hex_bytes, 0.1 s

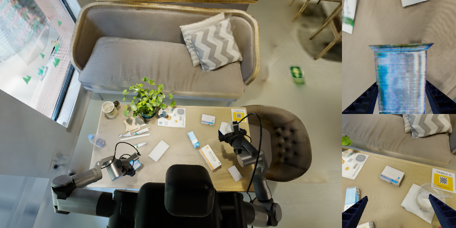R 361 1113 357, -19 60 78, 97 -2 25, 103. L -267 1298 147, 19 97 16, 64 0 -77, 74. Camera 1355, 0 92 38, 100 0 0

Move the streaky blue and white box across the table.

80080080080080080000089D87E8137DE80A88953F
